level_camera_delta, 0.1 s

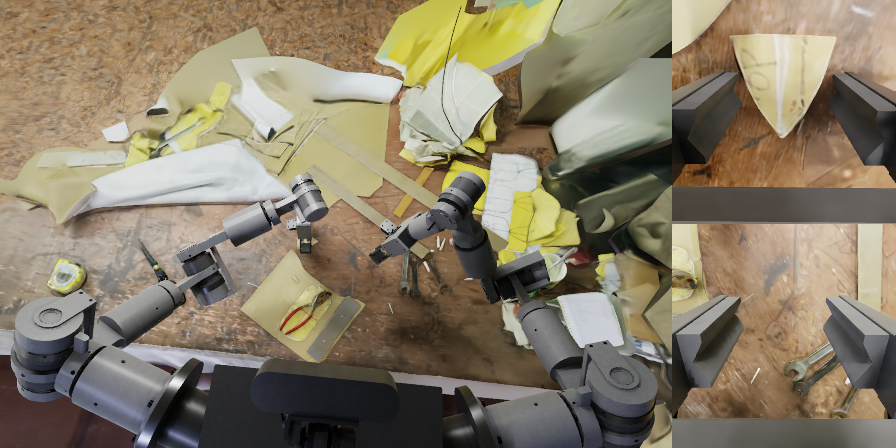R 142 1052 429, -22 95 21, 68 0 73, 51. L -65 1248 529, 0 100 0, 1 0 100, 56. Camera 1257, 2 91 42, 100 -2 0

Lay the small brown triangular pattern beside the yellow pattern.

R497501500499500500501 L499498499500500500490
